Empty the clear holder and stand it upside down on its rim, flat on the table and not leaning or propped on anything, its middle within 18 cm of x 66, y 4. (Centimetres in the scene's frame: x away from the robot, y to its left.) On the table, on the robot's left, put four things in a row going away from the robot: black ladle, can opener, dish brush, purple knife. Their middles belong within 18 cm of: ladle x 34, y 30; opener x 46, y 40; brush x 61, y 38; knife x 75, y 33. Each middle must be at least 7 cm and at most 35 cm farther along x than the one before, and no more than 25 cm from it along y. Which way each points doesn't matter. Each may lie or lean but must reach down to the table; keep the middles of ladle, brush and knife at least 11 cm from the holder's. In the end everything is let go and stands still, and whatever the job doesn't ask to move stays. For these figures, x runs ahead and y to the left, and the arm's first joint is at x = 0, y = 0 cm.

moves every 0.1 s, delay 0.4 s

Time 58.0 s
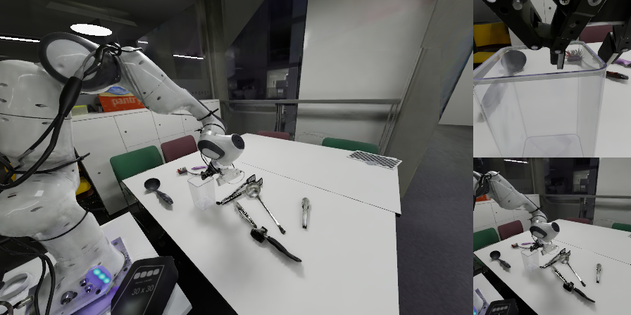C524 R452607432446571546431494428042e410482356

R504500502501500500471
R504498501500500500481
R502498501500500501492
hold
hold
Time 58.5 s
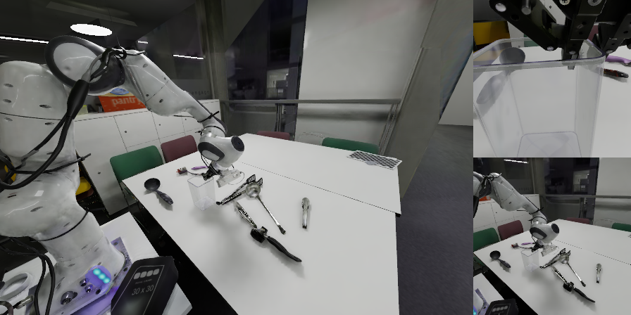C524 R453610433447571546431495427008e411483357

R499498499
R499498499
R499498499
R498498499
R498498499
R499497499
R499495499
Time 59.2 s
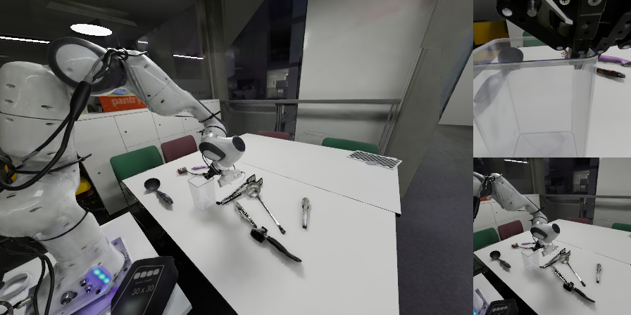C524 R454610433447571546431496428004e412483357

R500488499
R500482499
R500471498
R499462497
R498458495
